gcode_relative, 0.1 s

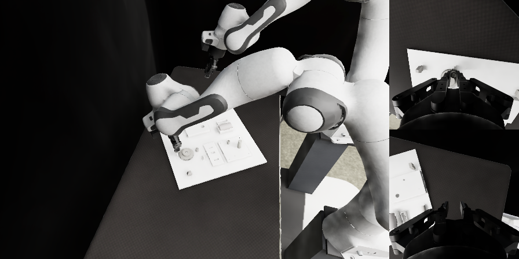R 624 -323 147, 30 9 -95, 30 -95 0, 29. L 652 93 67, -15 3 -99, 65 -75 -12, 14. Camera 407 676 890, 18 -63 -75, -96 -27 0

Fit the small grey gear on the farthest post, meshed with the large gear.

T1 G91 G1 X0.0 Y0.0 Z0.0 A0.0 B0.0 C0.0 S29.4
T2 G91 G1 X-0.2 Y0.2 Z-1.8 A0.0 B0.0 C0.0 S0.0
